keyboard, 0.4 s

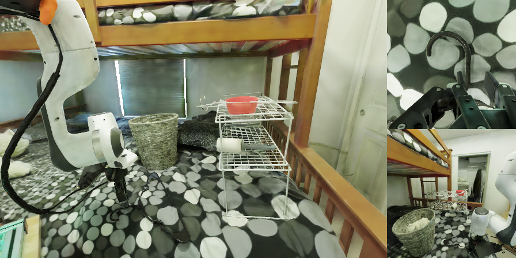R -266 473 608, 10 99 4, -34 0 94, 32. Camera 511, 0 30 95, 100 1 0

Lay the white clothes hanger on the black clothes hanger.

> d17 r91 w8 q5 z13
